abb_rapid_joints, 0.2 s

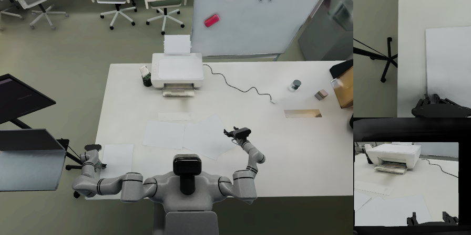R joints 0 122 -56 -95 -128 -66 126, 423 -326 148, 77 21 -60, 26 -96 0, 66. L joints -3 -71 107 60 113 58 -167, 210 566 25, 6 14 -99, 0 -99 -14, 15. Camera -145 46 1392, 48 0 -88, -2 -100 0
T_ROB_R: MoveAbsJ [-0.5,121.9,-56.1,-95.0,-127.6,-65.7,125.9], vmax, fine, tool0;
T_ROB_R: g_MoveTo 65.6;
T_ROB_L: MoveAbsJ [-2.8,-71.4,107.1,59.7,113.0,58.3,-166.8], vmax, fine, tool0;
T_ROB_L: g_MoveTo 15.3;

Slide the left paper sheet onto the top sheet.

T_ROB_L: MoveAbsJ [-2.6,-72.1,106.0,60.1,114.3,58.8,-166.9], vmax, fine, tool0;
T_ROB_L: g_MoveTo 40.0;
